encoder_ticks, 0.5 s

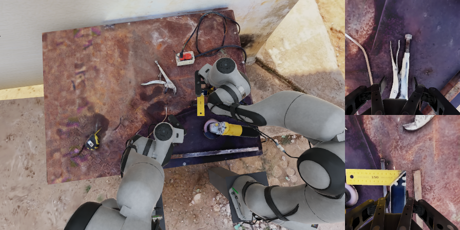R joints -30 24 44 -125 -27 139 -51, 540 -158 76, 0 0 -100, 99 -11 0, 39. L joints -53 6 22 -159 -6 164 32, 334 104 14, 0 0 -100, -84 -54 0, 66. Camera 274 74 1086, 16 -2 -99, -13 -99 0
1701,2326,2549,628,1741,3631,1463,39,1447,2122,2295,241,1976,3917,2411,66

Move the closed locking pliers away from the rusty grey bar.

1702,2325,2549,628,1741,3631,1463,0,1445,2111,2299,237,1988,3913,2402,24
